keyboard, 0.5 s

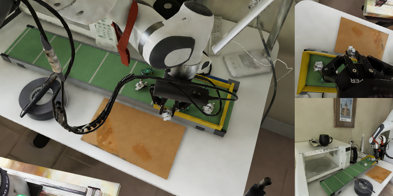R 63 715 395, -14 97 -22, -98 -11 17, 32. Camera 818, 0 85 53, 100 0 0

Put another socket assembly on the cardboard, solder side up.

> a54 f10 s16 i1 e7 l1 x32
